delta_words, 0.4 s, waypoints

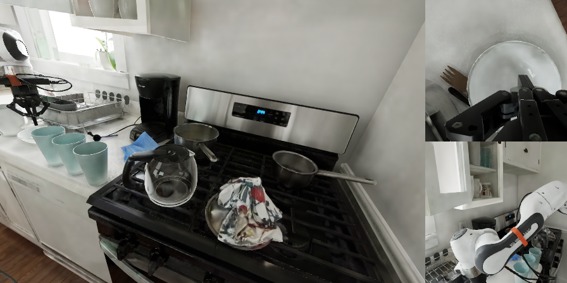R -717 333 692, 19 96 -21, -73 0 -68, 0. Camera 423, 5 44 90, 99 -11 0

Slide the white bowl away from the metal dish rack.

R right 5 down 14 near 2 tipaway 0 open 1
